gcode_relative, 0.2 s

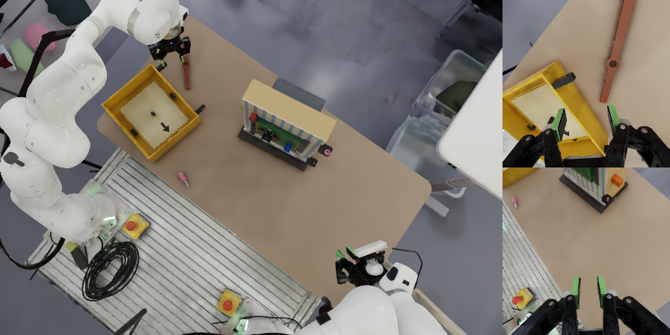R 424 -386 307, 20 48 -86, 81 -58 -14, 23. L 631 453 120, -21 1 -98, 80 -57 -18, 58. Camera 361 -111 1267, 11 8 -99, 59 -81 0

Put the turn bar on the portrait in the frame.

T1 G91 G1 X0.0 Y0.0 Z0.0 A0.0 B0.0 C0.0 S22.9
T2 G91 G1 X18.8 Y1.2 Z-12.4 A-0.6 B-2.7 C-4.0 S58.1
